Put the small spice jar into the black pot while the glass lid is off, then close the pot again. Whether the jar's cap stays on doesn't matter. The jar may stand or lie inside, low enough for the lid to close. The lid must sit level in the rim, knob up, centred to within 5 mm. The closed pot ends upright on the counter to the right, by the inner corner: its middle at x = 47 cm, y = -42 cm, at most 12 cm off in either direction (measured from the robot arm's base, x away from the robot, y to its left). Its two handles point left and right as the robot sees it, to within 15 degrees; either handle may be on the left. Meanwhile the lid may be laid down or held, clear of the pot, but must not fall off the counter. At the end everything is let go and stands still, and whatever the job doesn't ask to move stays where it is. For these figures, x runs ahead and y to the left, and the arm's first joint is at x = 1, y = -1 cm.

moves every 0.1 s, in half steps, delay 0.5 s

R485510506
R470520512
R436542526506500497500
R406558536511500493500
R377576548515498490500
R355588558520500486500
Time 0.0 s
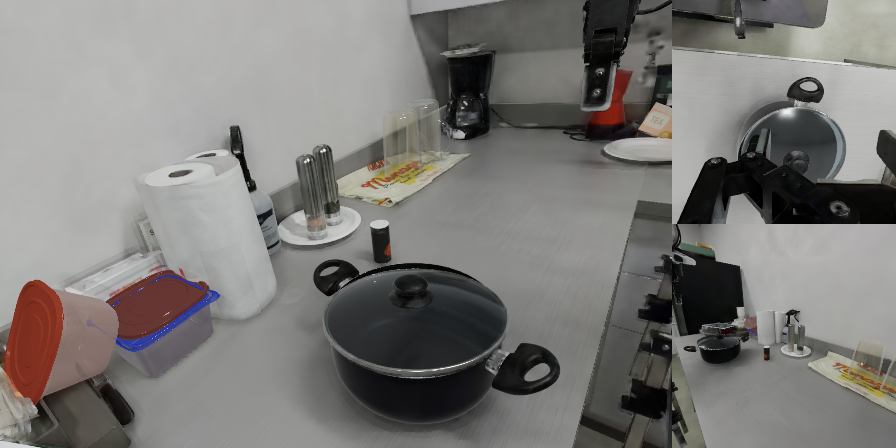C526 R559525338490597480447478418088e674435308

R342596564520502486500
R334600565518502484500
R343594560516502486500
R349586557513502490500
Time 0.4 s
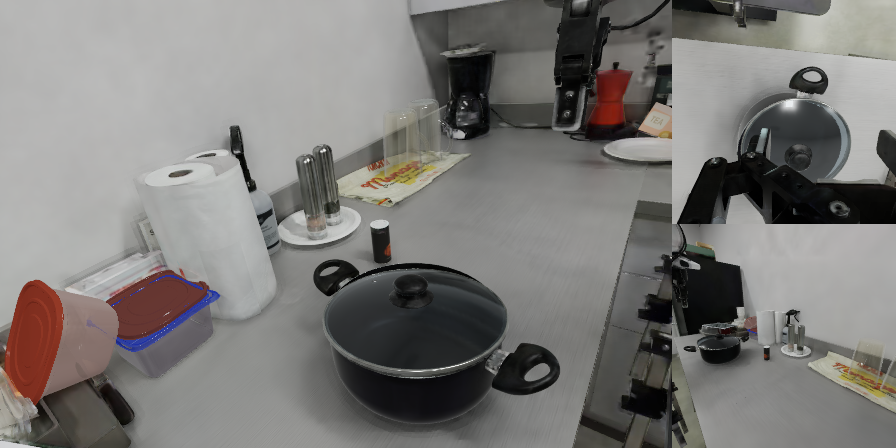C526 R553530341490598483447480417088e667432311

R377566546509502493500
R400548537506504497500
R432526525
R457508517
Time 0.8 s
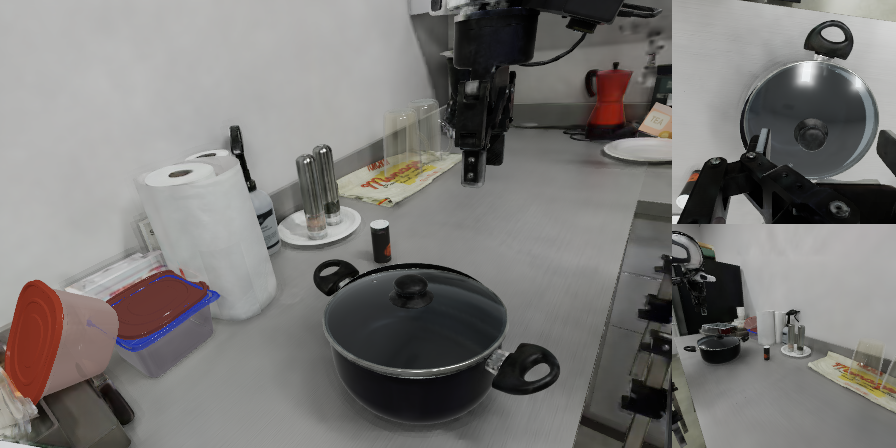C526 R535543349496600494447493416088e642428321

R474496511
R483492508
R487490506
R489492507
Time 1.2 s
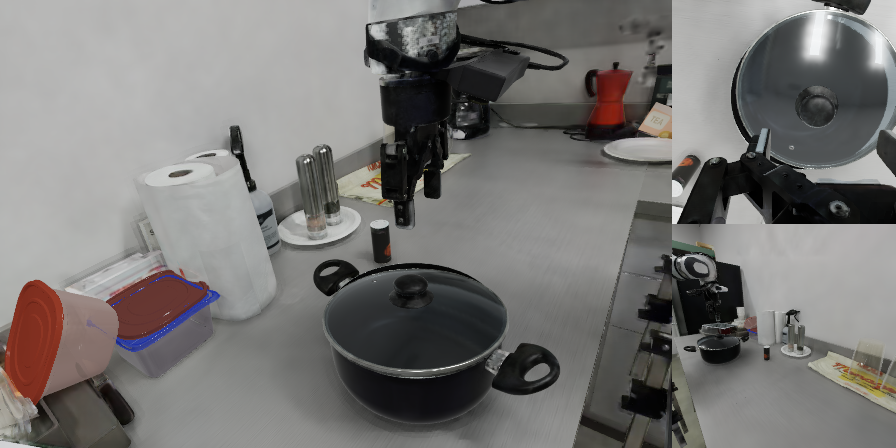C526 R519554355501600499447500415088e622431331

R491494505
R495498505
hold
hold
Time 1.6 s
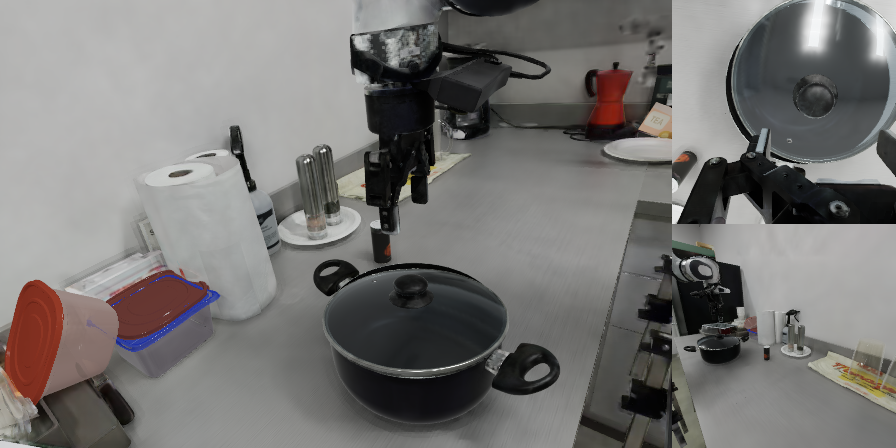C526 R516555355501600499446500416088e618433333

hold
hold
hold
hold
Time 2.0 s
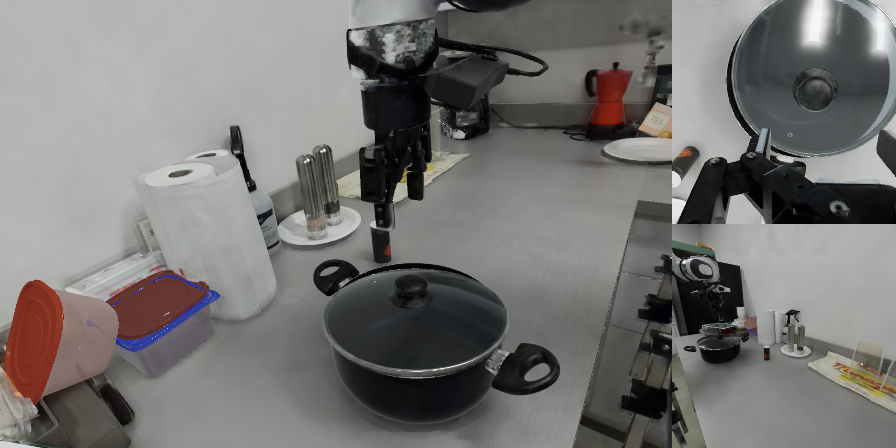C526 R515554356500600500445500416088e618433333

hold
R501520496496500499492
R503540494494500501492
R504580488486500502494
R506612485479500503500
R508618483477498503500
R510612483479498503500
R508586487485498504500
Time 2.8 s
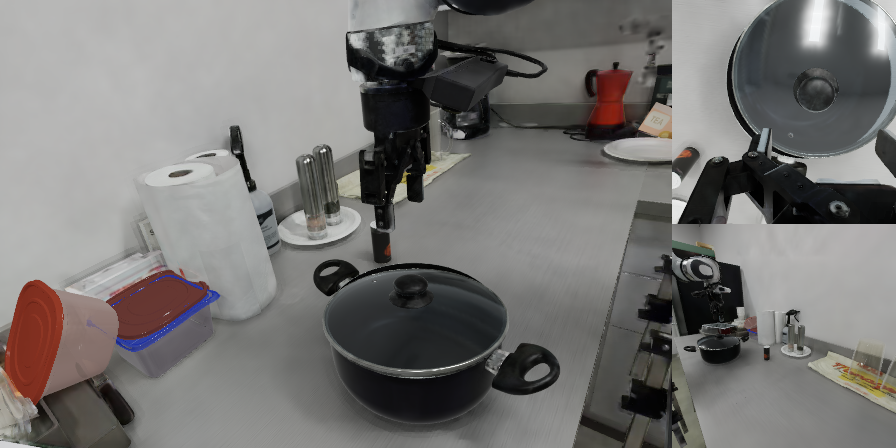C526 R515555356500600500445500416083e617433334

R506562487489498505500
R504534488493498505500
R503512490496498503500
R505500493
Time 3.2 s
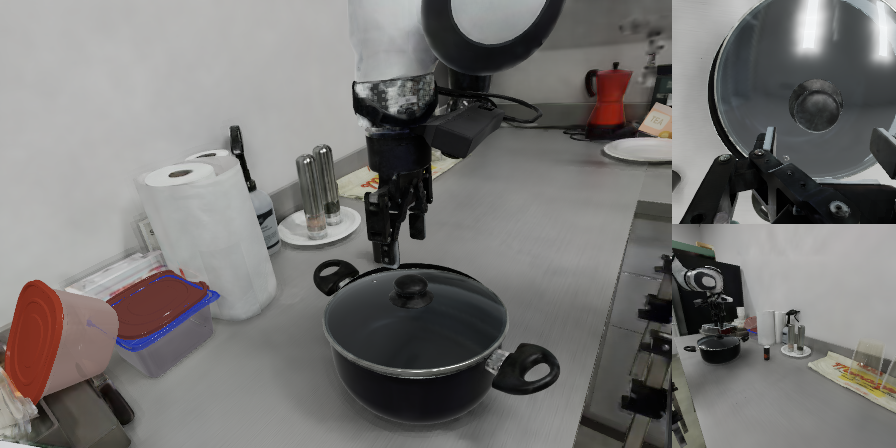C526 R516569355500600493445494417079e611436338

R507496495
R507496495
R507496495
R506496497
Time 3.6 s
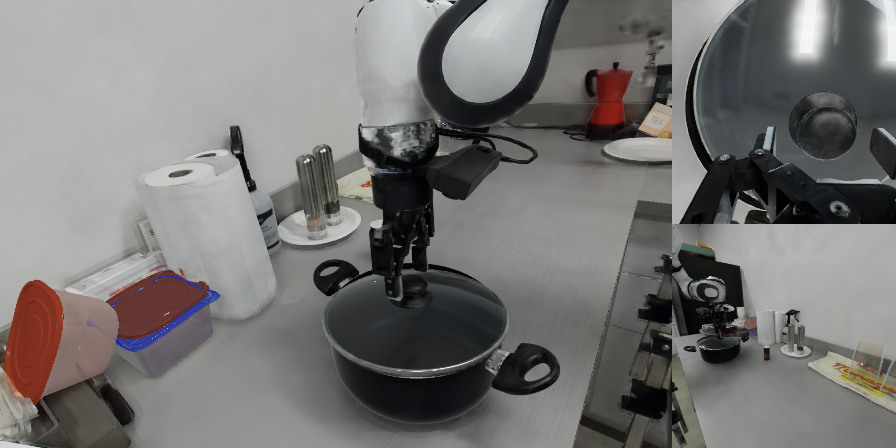C526 R516579354500599489445491417079e605440342

R508496497
R508496499
R508494501
R506494501
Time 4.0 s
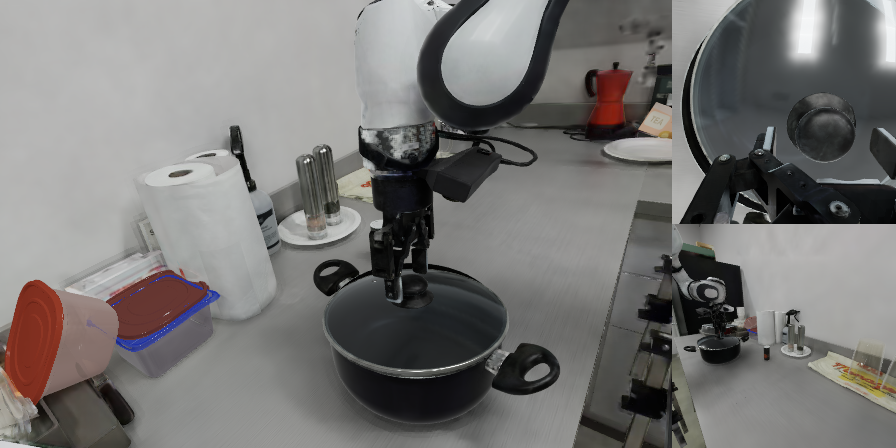C526 R515580354499599488445490417079e605440342

R504494503
hold
hold
hold
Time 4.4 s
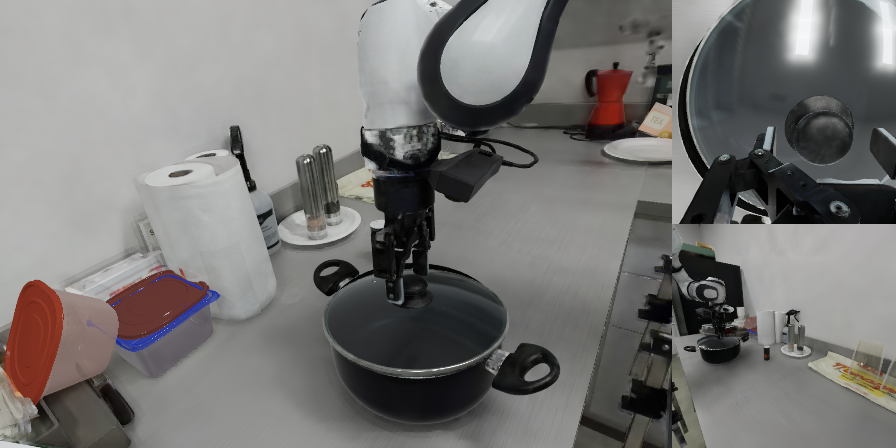C526 R516580353499599487445488417079e605440342

hold
hold
hold
hold
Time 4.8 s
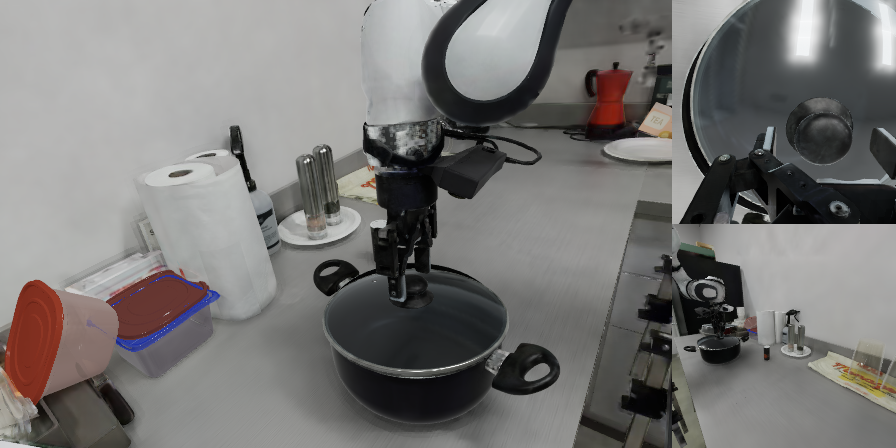C526 R516579353498599487446489417079e606440342

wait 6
R498502498500500500460
R498502498500500500460
R498502498500500500460
R498502498500500500460
R498502498500500500460
R500504500500500500460
R500504502500500500460
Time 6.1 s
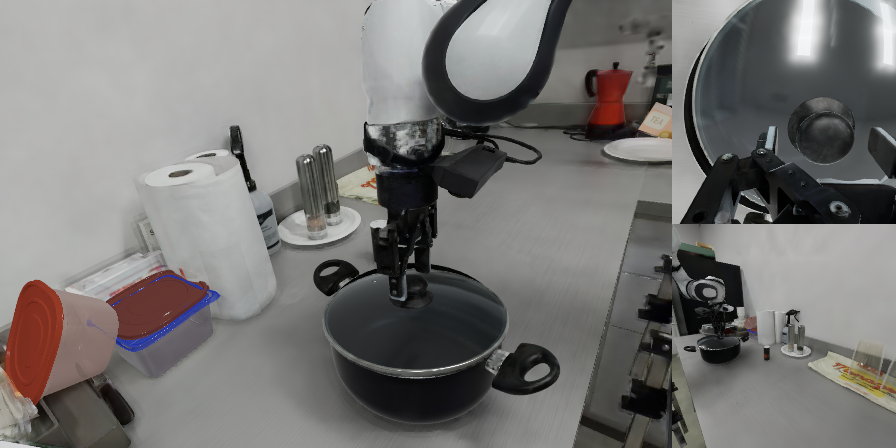C526 R517579353498599488445489417072e606439342

R500504502500500500460
hold
hold
hold
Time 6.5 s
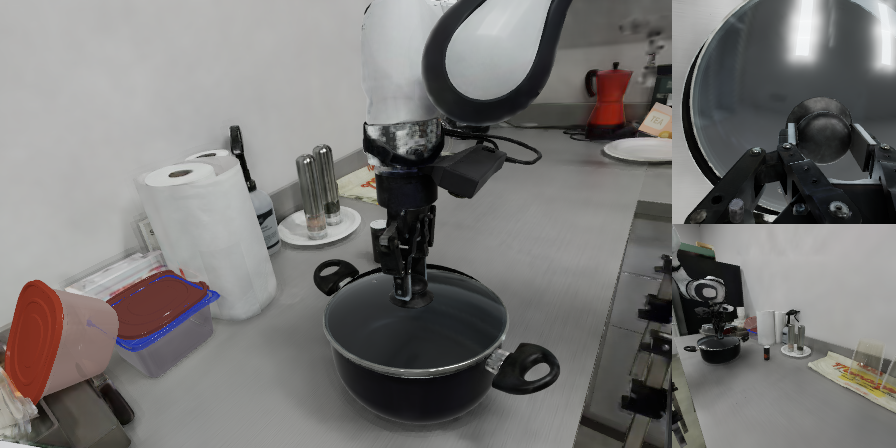C526 R516579353498599487445489417048e606439342

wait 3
R500486502
R500468502
R504440519
R510410534
R520404577
R529404613504500501490
R541422649
R548440668506500501490
R550452672
R546458670506498499490
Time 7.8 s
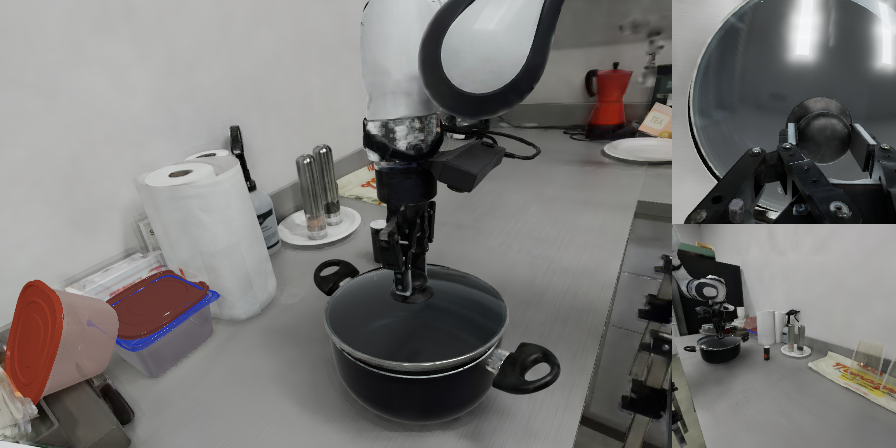C526 R517577355499599487445488417048e607439342

R540462669506498499490
R536466670506496497490
R534470672506496497490
R531472676506496497490
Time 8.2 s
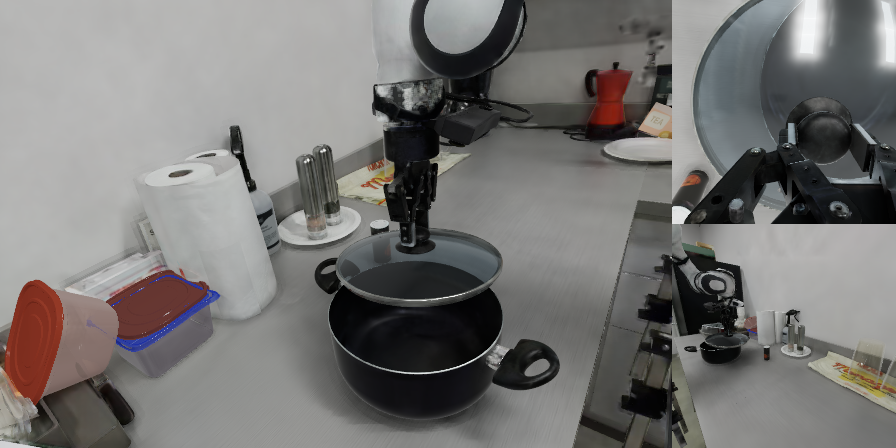C526 R523571377498599489445490417048e612437344

R531472680506498499490
R530470682506498499490
R530470682506498497490
R530468684506496497490
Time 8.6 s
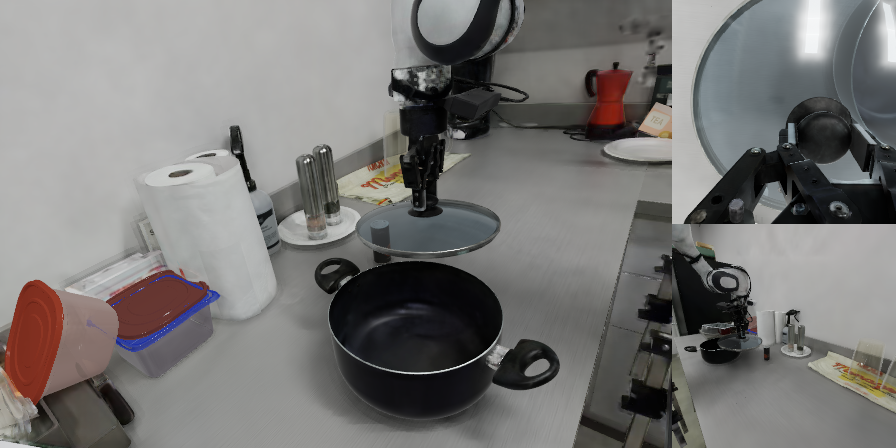C526 R532569402498600491444492417048e614439351

R527480679506496497490
R525492675506498499490
R519530650506498499490
R512562625506498497490
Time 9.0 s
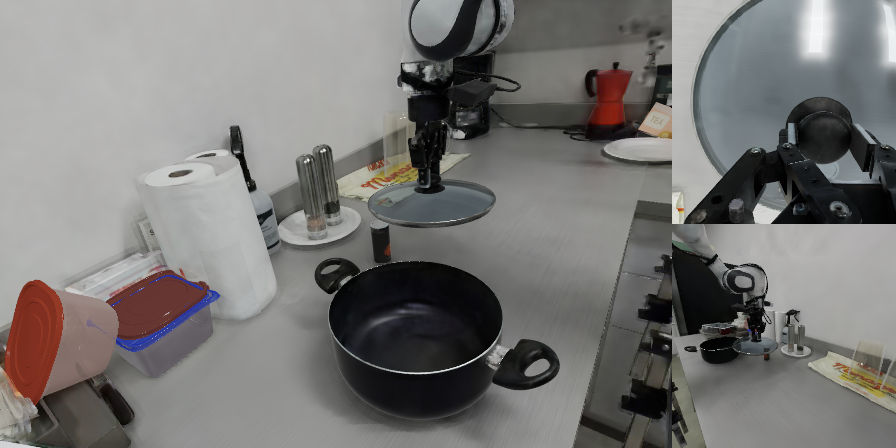C526 R539570428499600494444495417048e612444359

R499602583
R489626555
R481620536
R480602530
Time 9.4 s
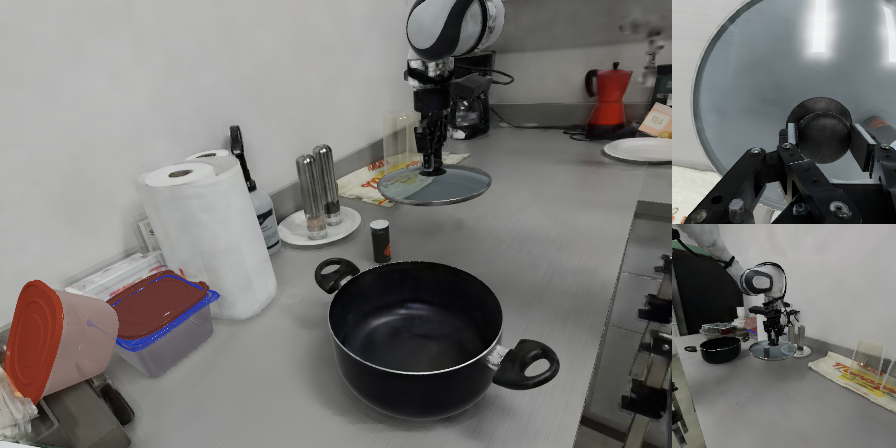C526 R546572453499600497445497417048e610452370

R480560530
R480524530506498503490
R480498530506498503490
R500500500500500500490
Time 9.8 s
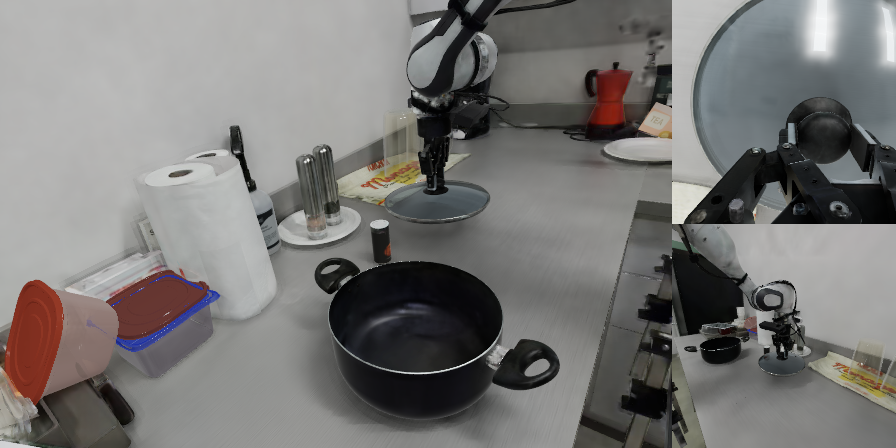C526 R550591463501600498445499417048e607464379

hold
hold
hold
R500500498500500500522
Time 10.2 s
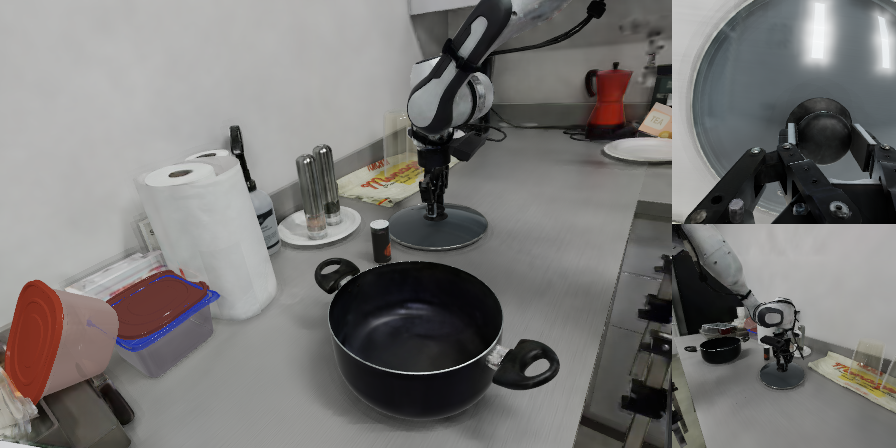C526 R550605463502600497445499417048e603472383

R500500498500500500522
R500478498500500500522
R496454497500500500516
R478416485502500500507
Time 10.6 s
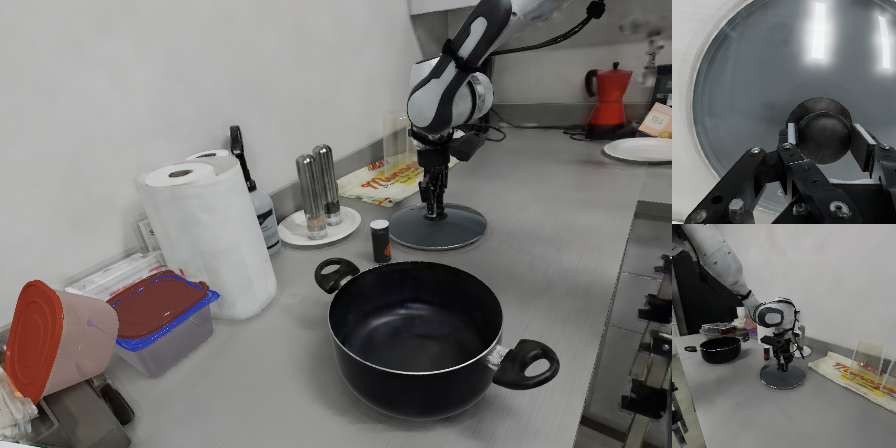C526 R549605463502600498445499416048e603473383

R460382468
R428374432
R404378401
R385396376500504500500
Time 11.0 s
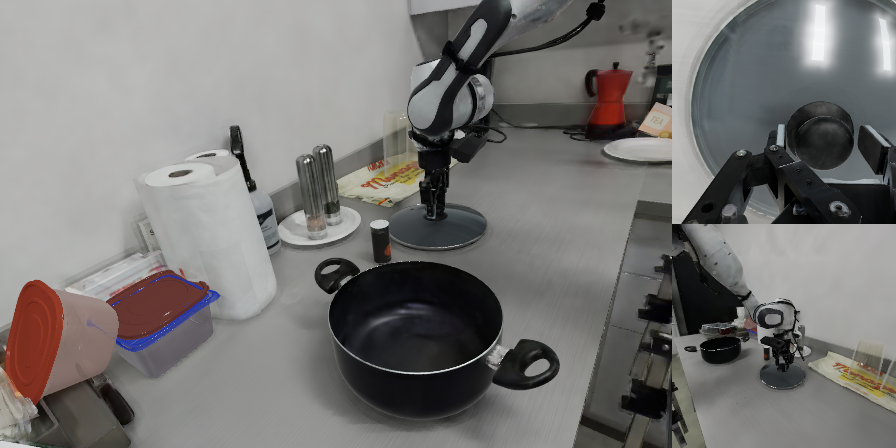C526 R550605463502600497445499416067e603473383

R379414365
R386426370
R397434381
R425442409
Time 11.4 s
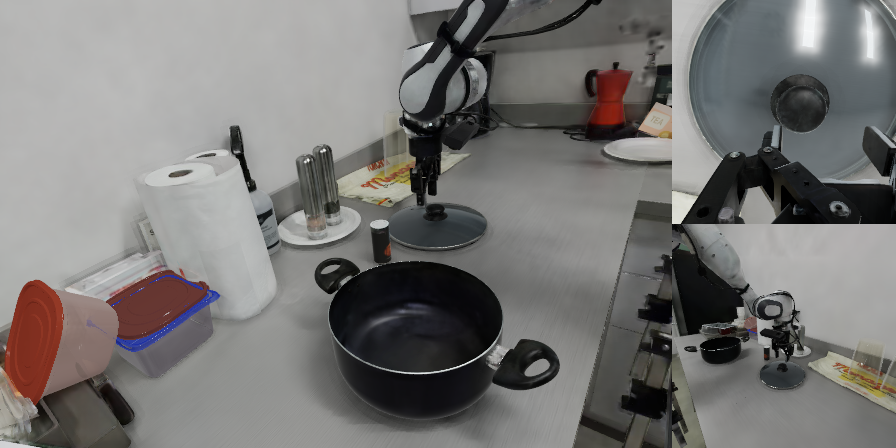C526 R542595460501600499447499415070e602468379

R448448435
R476458467
R496464487
R504468497
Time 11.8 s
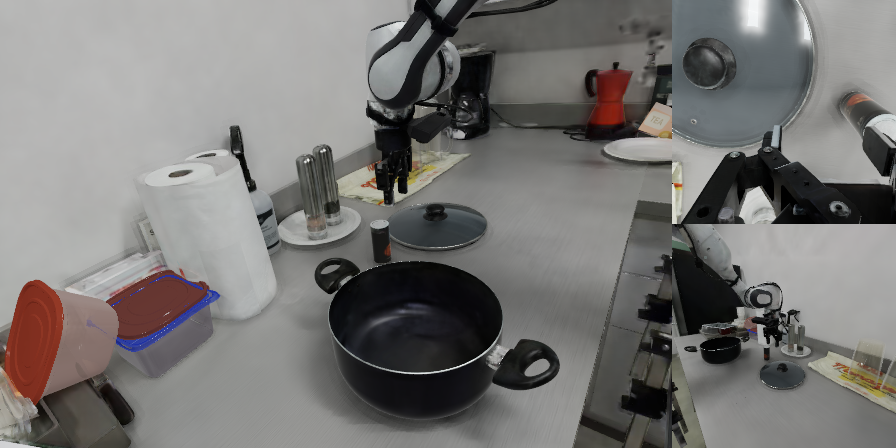C526 R522585442500600499447499415070e597463370

R506470499
R506470499
R506470499
R504472499
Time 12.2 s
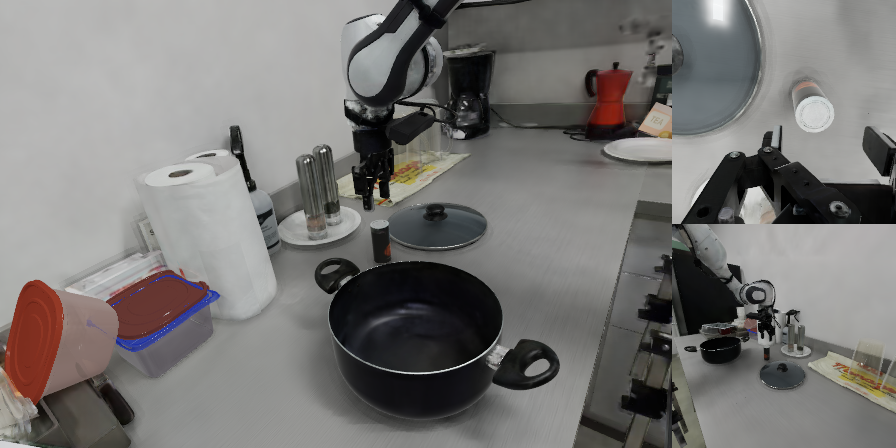C526 R512582432499600499447499415070e594461365

R502478498
R501488496
hold
R500506498
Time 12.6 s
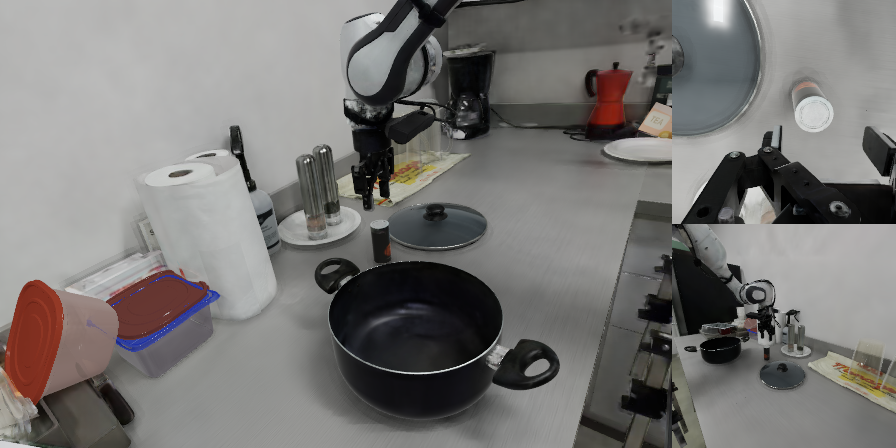C526 R513581432500600499446499416070e594461365

R500508498
R500508498
R500508500
R500506500
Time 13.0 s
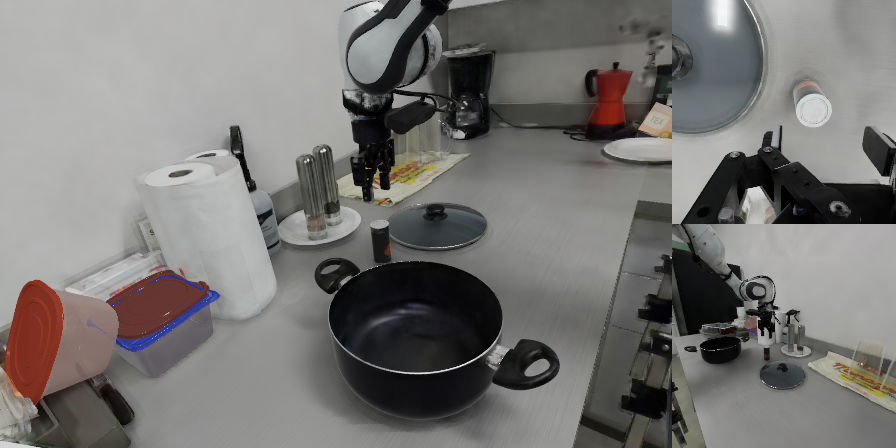C526 R513577432501600499445500417070e595459365

R500506502
R498504502
R498504502
R498502502
R497502504
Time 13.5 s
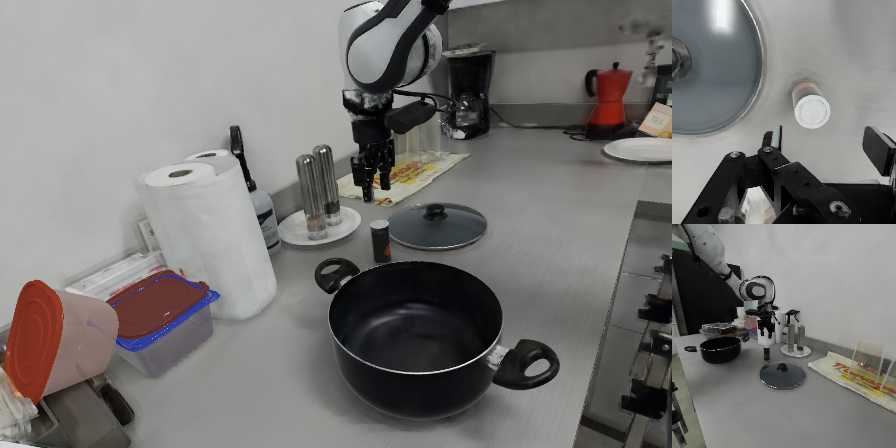C526 R513578432501600499445500417070e596459365

R497502504
R497500504
R497500504
R497500504
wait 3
R498518500502500500500
R498534500
R500568500
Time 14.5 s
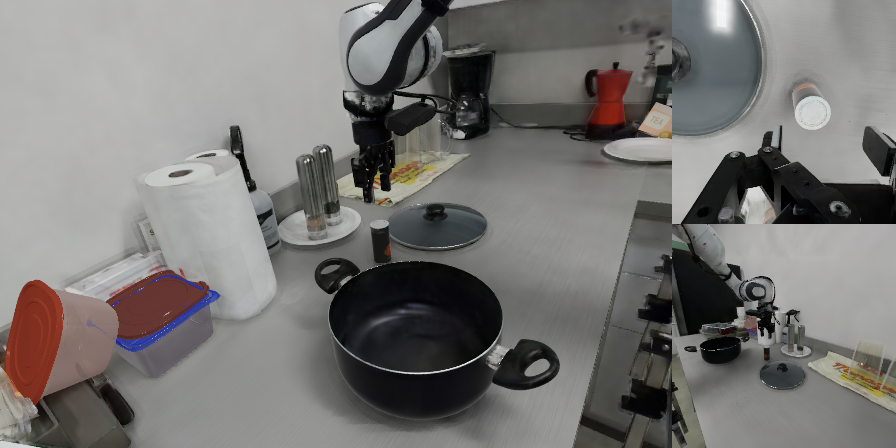C526 R513578432501600499445500417070e595459365

R500596500
R500604500
R500600500
R497576504
R495552505
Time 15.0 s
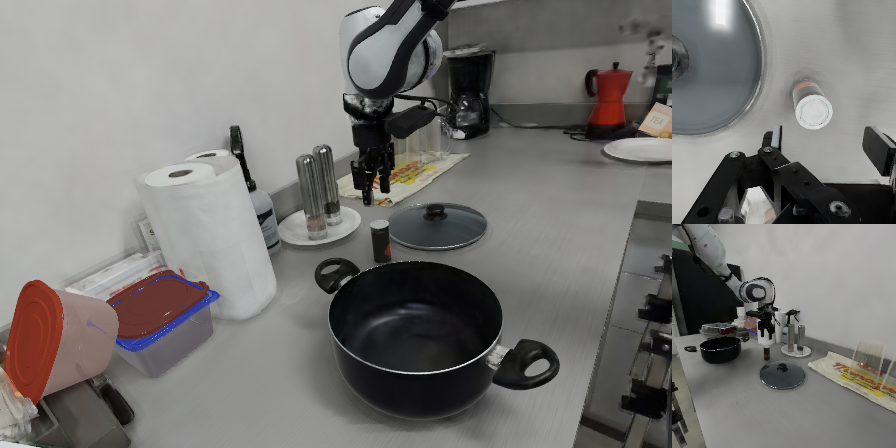C526 R513581432500600499445500417070e595461366

R493524509
R493506509
R493498509
R495496509
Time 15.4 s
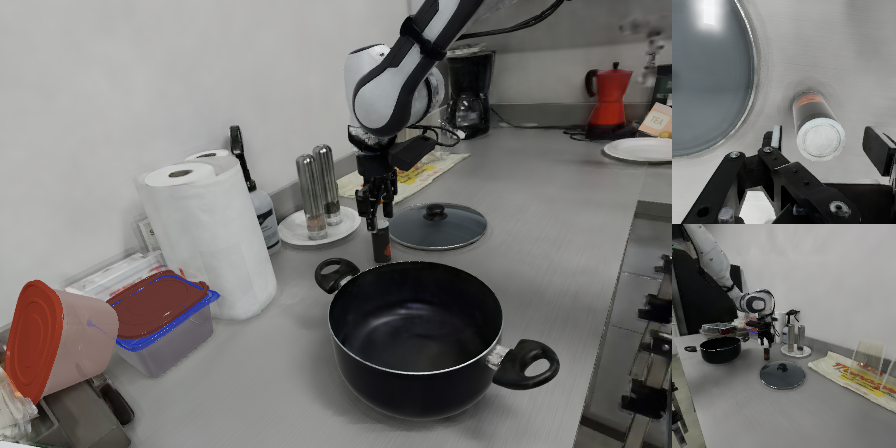C526 R513596431500600499445499416070e591467368

R495496507
R497498506
R497500504
R500500502
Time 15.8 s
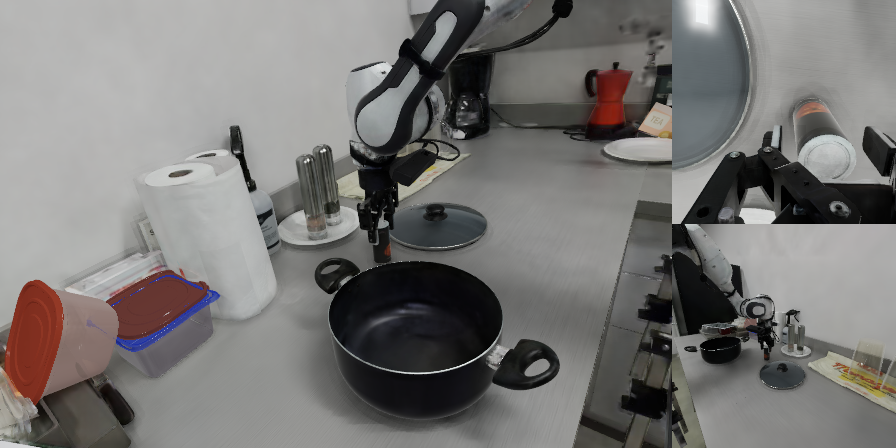C526 R513601431500600499445499416070e590470369

hold
hold
hold
hold
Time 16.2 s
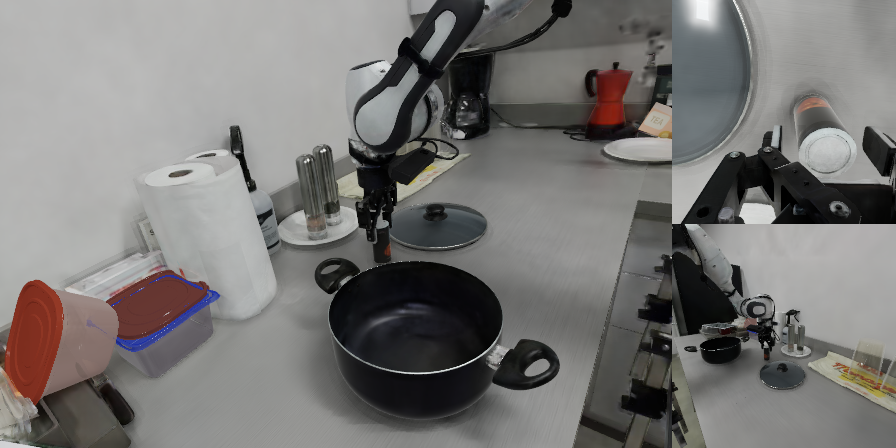C526 R513600432500600500445500416070e590470369

hold
hold
hold
hold
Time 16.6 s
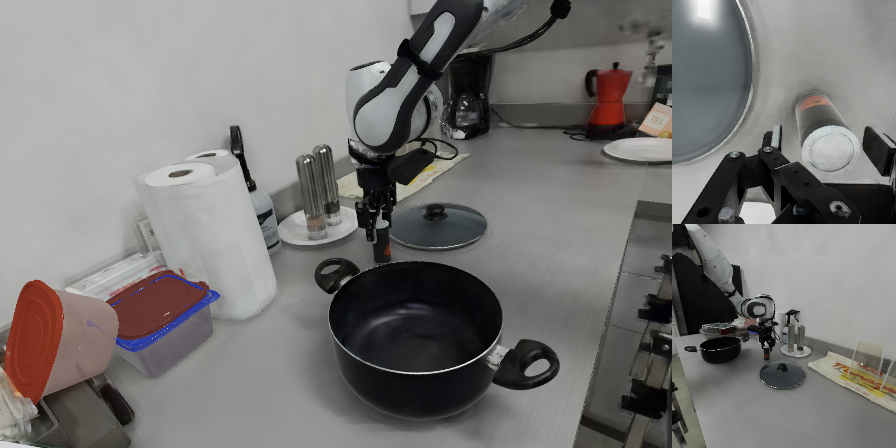C526 R512600432500600500445500417070e590471369

R502500500500500502460
R502500500500500502460
R500500500500500502460
R500500500500500502460
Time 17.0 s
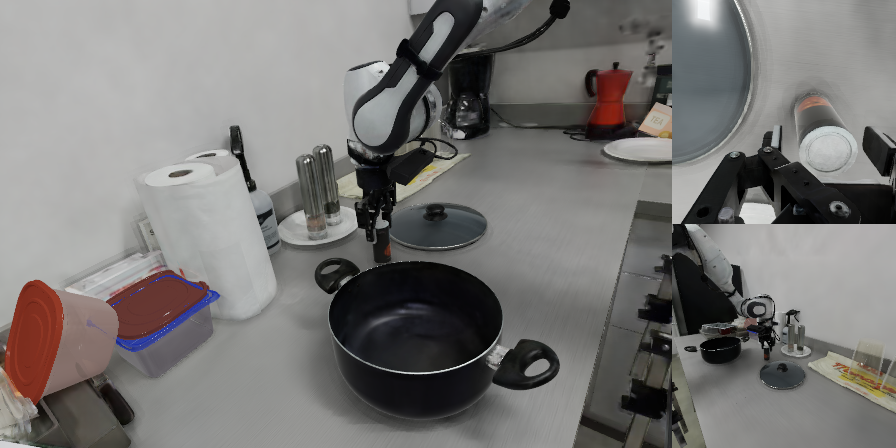C526 R512600432501600500445500417070e589471369

R500500500500500502460
R500500500500500502460
R500500500500500502460
R500500500500500502460
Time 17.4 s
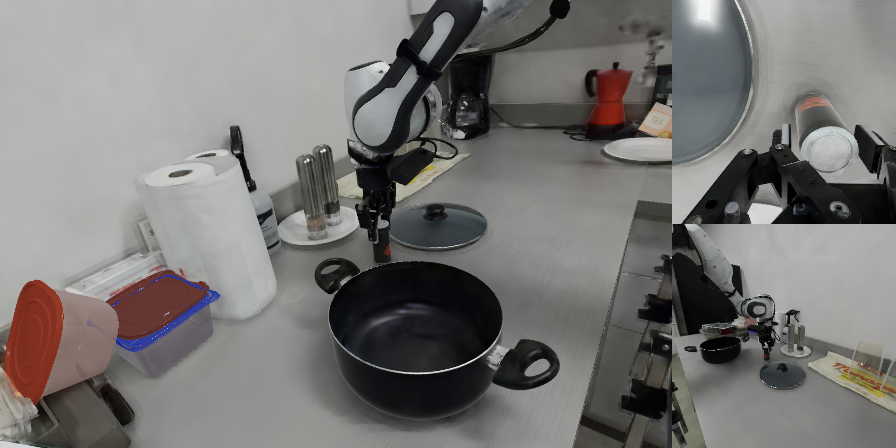C526 R513600432501600500445500417052e589471369

hold
hold
hold
hold
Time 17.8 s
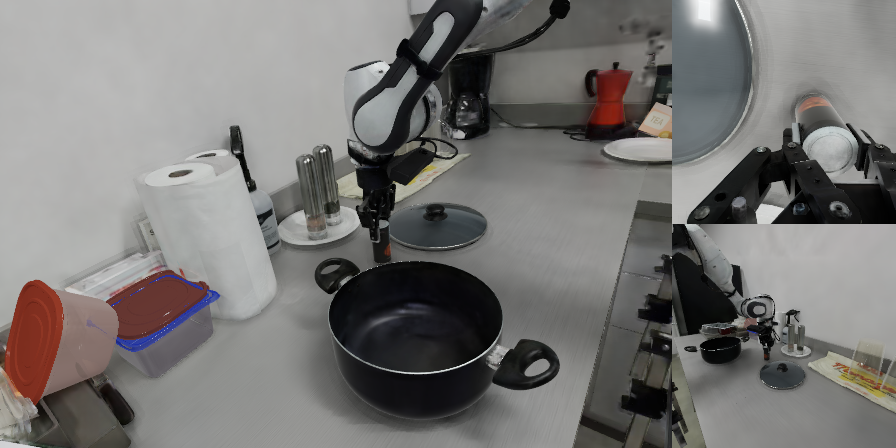C526 R513600432501600500445500417041e589471369

R499500496
R499500494
R499480494
R501460494
R501416494
R505376495
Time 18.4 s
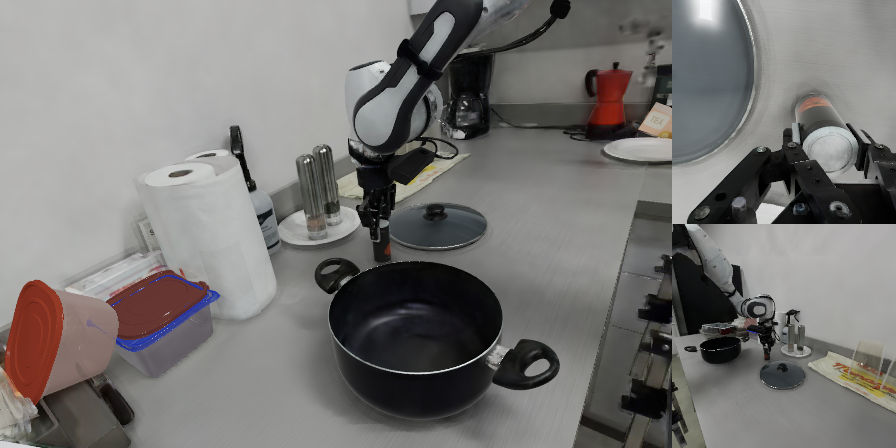C526 R513600433500600500445500417041e590471369

R509340477
R516318458
R521334416497504496490
R526360380497506496490
R529408340497512496490
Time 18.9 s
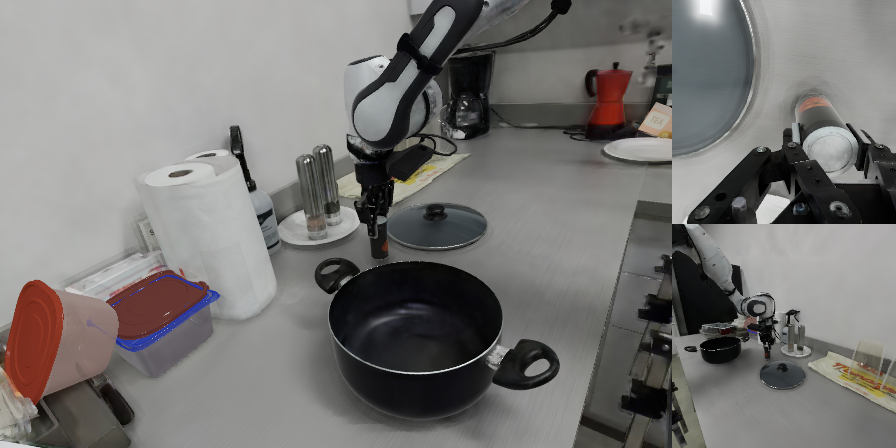C526 R511596433499600501445500417041e591468368

R533444315497514494490
R536472303499516494490
R536484305501516496490
R535488311502516498490
